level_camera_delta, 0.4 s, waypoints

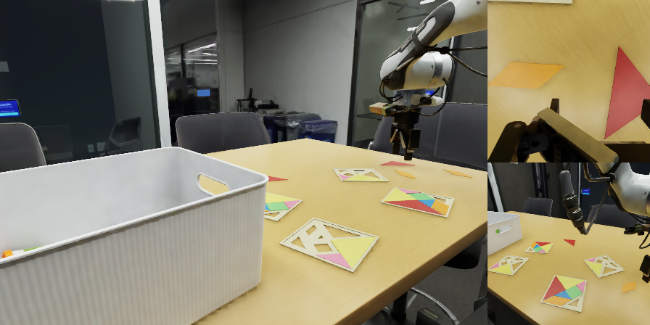R 522 238 931, -1 100 0, 7 0 100, 84. Camera 273, 0 26 97, 100 2 0

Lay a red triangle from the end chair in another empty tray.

R511529551500507499499
